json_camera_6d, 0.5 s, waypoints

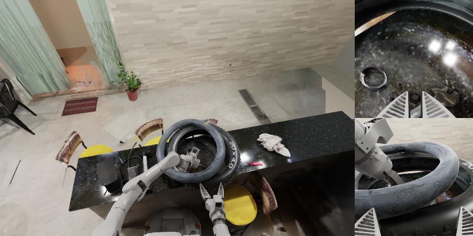R 212 426 1109, -1 -46 89, 100 -1 0, 119. L 145 315 1318, 33 17 93, 84 40 -37, 16. Camera 1269, -1 -67 -75
{"right": {"position": [0.212, 0.426, 1.109], "rotation": [-0.010, -0.887, -0.461, 1.000, -0.013, 0.003], "gripper": 0.119}, "left": {"position": [0.145, 0.315, 1.318], "rotation": [0.437, -0.899, 0.011, 0.838, 0.403, -0.368], "gripper": 0.016}}

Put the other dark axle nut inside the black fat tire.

{"right": {"position": [0.212, 0.426, 1.109], "rotation": [-0.010, -0.887, -0.461, 1.000, -0.013, 0.003], "gripper": 0.119}, "left": {"position": [0.162, 0.327, 1.353], "rotation": [0.435, -0.900, 0.010, 0.842, 0.402, -0.360], "gripper": 0.000}}
